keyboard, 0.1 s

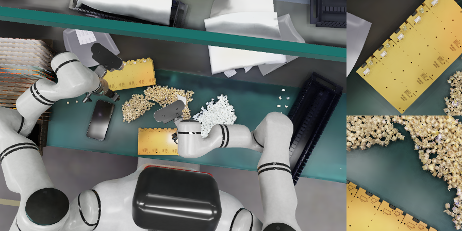R 40 845 -20, -1 100 1, 87 0 48, 8. L -222 783 121, 0 100 0, 80 0 -60, 4. Camera 893, 0 100 5, 100 0 0

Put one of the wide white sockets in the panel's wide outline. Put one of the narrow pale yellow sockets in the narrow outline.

R> a1 f5 s1 x8 L> x4
